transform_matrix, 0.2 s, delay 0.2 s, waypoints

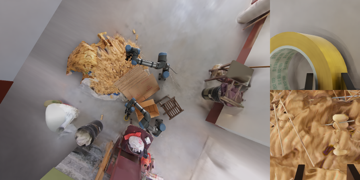R 690 -636 391, 7 6 -100, 49 87 8, 43. L 659 367 49, 35 59 -73, -8 -76 -65, 29. Camera 536 -86 1701, 0 -4 -100, -100 -8 0
right matrix: -0.871 0.486 0.066 0.690 0.490 0.870 0.058 -0.636 -0.029 0.083 -0.996 0.391; gripper: 0.043
left matrix: 0.932 -0.079 0.355 0.659 -0.287 -0.757 0.587 0.367 0.223 -0.649 -0.728 0.049; gripper: 0.029

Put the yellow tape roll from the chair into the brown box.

right matrix: -0.868 0.492 0.063 0.690 0.495 0.867 0.059 -0.636 -0.026 0.083 -0.996 0.391; gripper: 0.044
left matrix: 0.933 -0.078 0.353 0.660 -0.286 -0.757 0.588 0.363 0.221 -0.649 -0.728 0.049; gripper: 0.000
